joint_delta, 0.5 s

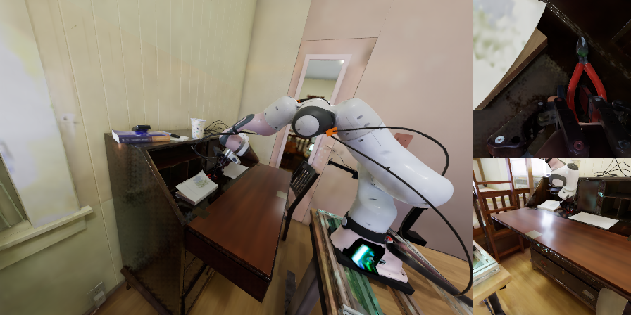R joints 9 49 -27 -90 71 136 79, 743 -110 15, 38 33 -86, 66 -75 0, 25. Camera 348 584 438, 32 -89 -32, -91 -39 16

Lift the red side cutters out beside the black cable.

R503498498491501504496475
